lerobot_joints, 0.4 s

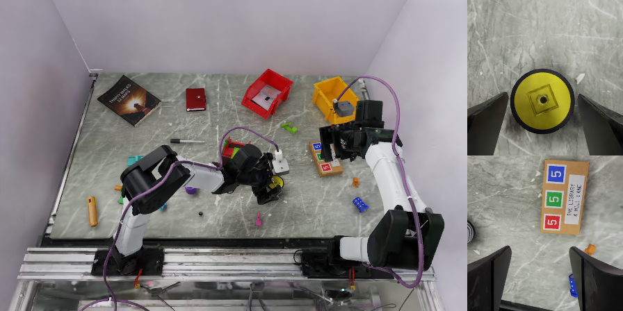R joints -5 74 61 -44 -11 -17, 305 -306 152, 55 15 -82, 27 -96 0, 71. L joints -54 116 60 22 23 15, 245 -136 31, 14 -86 -50, -99 -16 0, 83. Camera -200 28 953, 52 -3 -85, 0 -100 3
{"right_j1.pos": -4.5, "right_j2.pos": 74.3, "right_j3.pos": 61.3, "right_j4.pos": -43.9, "right_j5.pos": -11.3, "right_j6.pos": -17.0, "right_grip.pos": 78, "left_j1.pos": -54.2, "left_j2.pos": 115.8, "left_j3.pos": 60.5, "left_j4.pos": 22.0, "left_j5.pos": 22.6, "left_j6.pos": 14.8, "left_grip.pos": 91}

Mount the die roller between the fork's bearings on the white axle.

{"right_j1.pos": -4.5, "right_j2.pos": 74.3, "right_j3.pos": 61.3, "right_j4.pos": -43.9, "right_j5.pos": -11.3, "right_j6.pos": -17.0, "right_grip.pos": 78, "left_j1.pos": -54.3, "left_j2.pos": 115.6, "left_j3.pos": 61.0, "left_j4.pos": 20.9, "left_j5.pos": 22.1, "left_j6.pos": 14.8, "left_grip.pos": 47}
